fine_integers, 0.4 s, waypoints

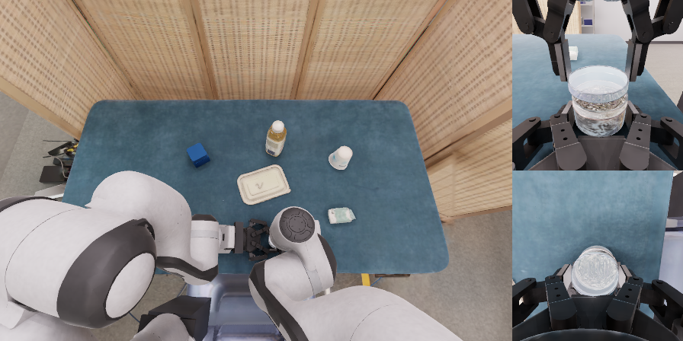R 322 -81 66, 0 0 -100, -100 -7 0, 56. L 319 -67 15, 8 -95 -30, -100 -8 0, 54. Camera 254 -7 852, 35 2 -94, 8 -100 0
32180,-8137,6567,-22990,21363,19,5597,31885,-6720,1502,14959,-13829,10996,5449

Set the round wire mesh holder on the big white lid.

32108,-8220,5564,-23013,21394,36,1579,31770,-6329,1519,15089,-13945,10890,1429
